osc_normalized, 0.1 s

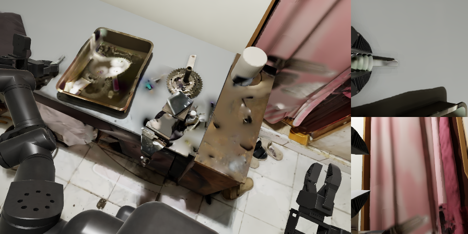R 450 -389 220, 98 -2 22, 22 8 -97, 56. L 492 728 6, 70 3 -71, 6 -100 1, 28. Camera 133 39 826, 40 9 -91, 39 -92 9

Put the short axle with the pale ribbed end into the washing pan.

[0.000, 0.000, 0.000, 0.000, 0.000, 0.000, -0.23, 0.004, -0.008, 0.102, 0.013, -0.012, 0.017, 1.00]
